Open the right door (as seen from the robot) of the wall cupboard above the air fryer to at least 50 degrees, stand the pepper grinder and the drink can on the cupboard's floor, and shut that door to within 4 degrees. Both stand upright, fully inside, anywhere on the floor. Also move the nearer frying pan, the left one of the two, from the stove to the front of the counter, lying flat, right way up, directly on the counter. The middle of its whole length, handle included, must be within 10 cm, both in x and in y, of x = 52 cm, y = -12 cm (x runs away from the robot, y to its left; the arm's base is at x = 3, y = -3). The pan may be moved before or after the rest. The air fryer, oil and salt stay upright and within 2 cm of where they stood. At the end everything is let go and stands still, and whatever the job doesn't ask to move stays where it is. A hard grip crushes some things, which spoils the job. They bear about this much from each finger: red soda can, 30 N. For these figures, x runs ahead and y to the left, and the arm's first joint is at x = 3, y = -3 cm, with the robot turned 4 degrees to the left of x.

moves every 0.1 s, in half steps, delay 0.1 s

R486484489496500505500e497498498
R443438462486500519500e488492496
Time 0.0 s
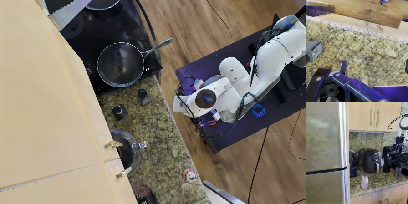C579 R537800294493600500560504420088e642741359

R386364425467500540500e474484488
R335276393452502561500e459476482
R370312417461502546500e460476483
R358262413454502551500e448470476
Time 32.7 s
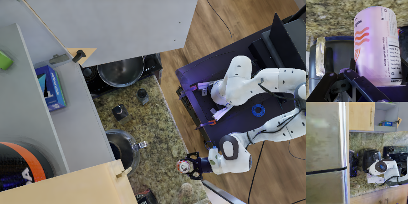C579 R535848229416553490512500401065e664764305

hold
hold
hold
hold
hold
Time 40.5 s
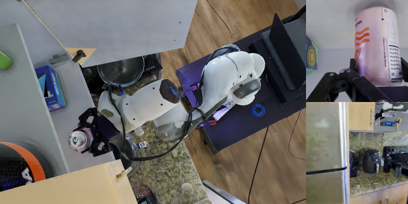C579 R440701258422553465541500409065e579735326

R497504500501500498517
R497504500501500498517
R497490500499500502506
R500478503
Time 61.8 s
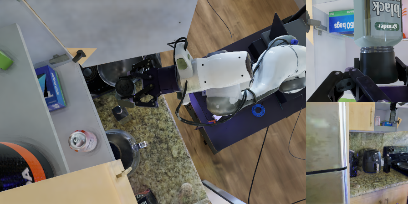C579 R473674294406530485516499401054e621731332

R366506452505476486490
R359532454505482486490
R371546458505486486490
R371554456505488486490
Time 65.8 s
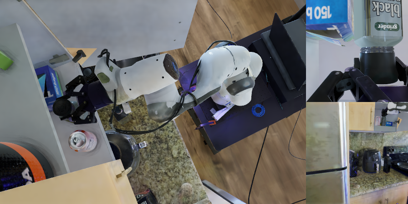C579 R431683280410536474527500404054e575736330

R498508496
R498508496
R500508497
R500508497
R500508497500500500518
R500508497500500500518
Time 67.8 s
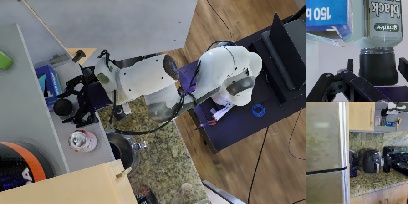C579 R431683280411536474527500404072e577735330

R555492516
R577496520
R590504520
R603508520501500496500
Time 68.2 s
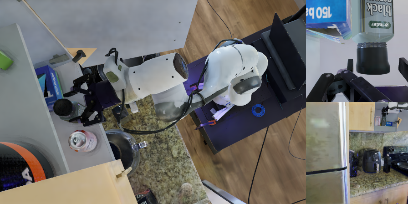C579 R439680281410536474527499404072e584733331

R584514518
R587522510505500494500
R588528503503500492500
R587532498503500492500
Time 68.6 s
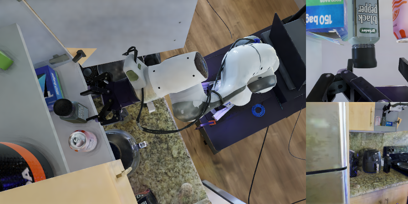C579 R450680281410537475526500404072e596730331

R567528500502500494500
R563526502500502493500
R556524502500502493500
R552522501499502492500
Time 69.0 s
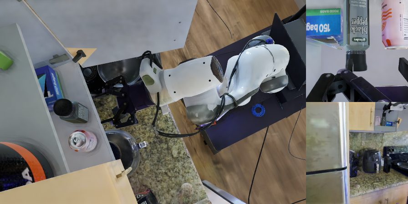C579 R459683280411538477526501403072e606730331

R548520499499500492500
R541518498499500492500
R537516500499500494500
R533516500499500494500
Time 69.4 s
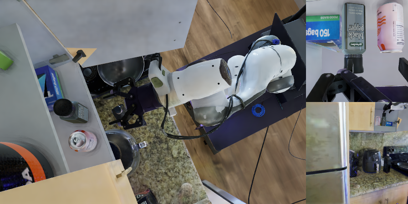C579 R464684279411540478525501403072e611730331

R532514501499500494500
R531512498499500494500
R531512498498498493500
R530512500498498493500
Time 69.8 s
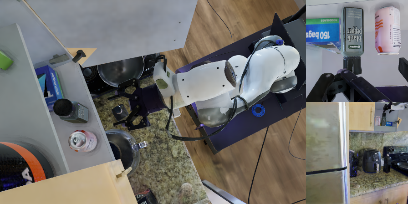C579 R468685279411540478524501403072e614730331

R524510501499498494500
R519508502
R515508504
R513508502
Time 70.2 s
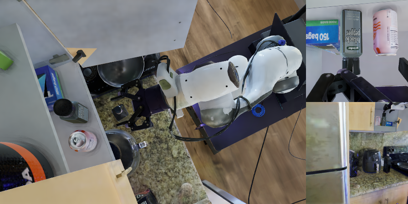C579 R469686278411540478524501403072e616730331

R512506501
R512506501
R510504503
R508502503
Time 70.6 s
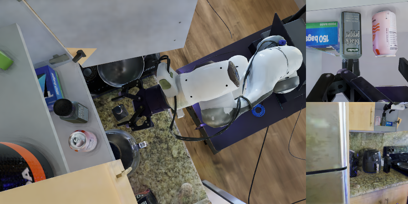C579 R470686278412541477524499403071e616730331

R505502504
R502502501
hold
hold
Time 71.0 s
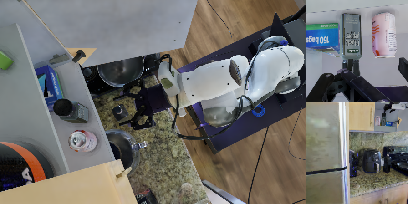C579 R471687279412542477525500403071e617730331

hold
R506496505e504500501
R532488521504502501500e526504505
R571478548509504502500e560510513
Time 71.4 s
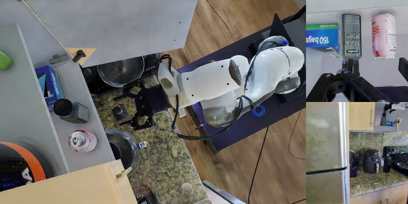C579 R471687279412542477525500403071e618731331

R619472582510506503500e602520524
R664470618512506504500e640536540
R704480645510504503500e670556557
R728500666506500502500e685578577
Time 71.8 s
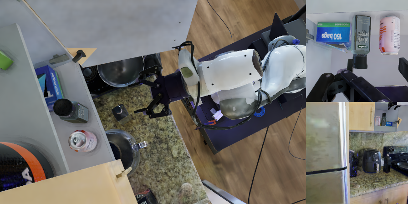C579 R486681290411542483522507403071e629733333

R669514622e639564564
R667536628496494499500e634580578
R660556633494490498500e626596589
R667576648491484496500e622616604
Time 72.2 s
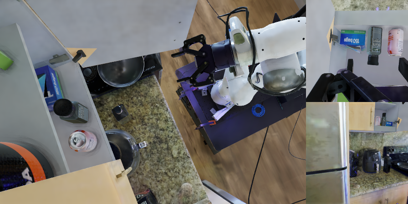C579 R518681315410542485520510403071e655746342

R671592649488476496500e616634615
R657604631484470498500e601642618
R627606600484468498500e579638612
R590594567486472499500e552616597
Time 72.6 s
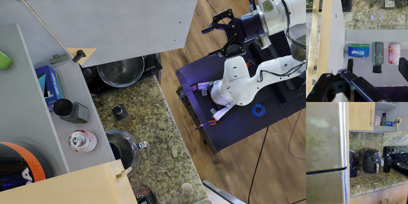C579 R544694338413543475530504405071e670763354

R551568536490478500500e528580573
R517538510494486501500e508542549
R496516499497492500500
R485502496
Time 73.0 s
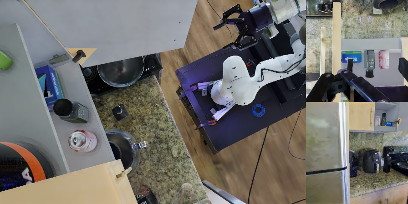C579 R552703343416541466538501407071e676775361

R484496498
R486492499
R487490500
R487490500
R486490502
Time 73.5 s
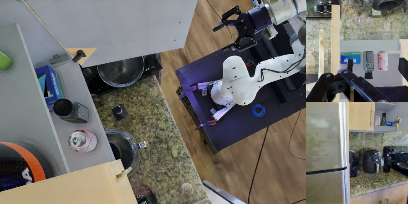C579 R552703342416542465539501408071e676775362

R488490503
R488492506
R492494507
R497494508
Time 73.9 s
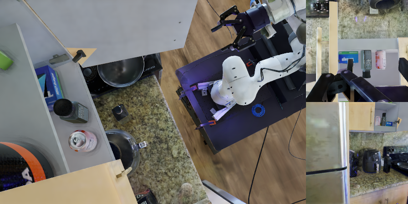C579 R550703342417541463541500409071e675775364

R501496506
R504496505
R503498502
hold
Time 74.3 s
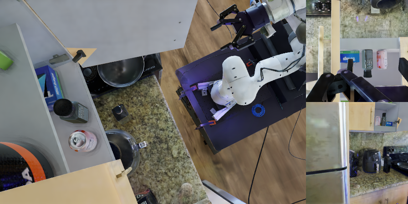C579 R550702343416541464540500408071e674774364

hold
hold
R501504498
hold
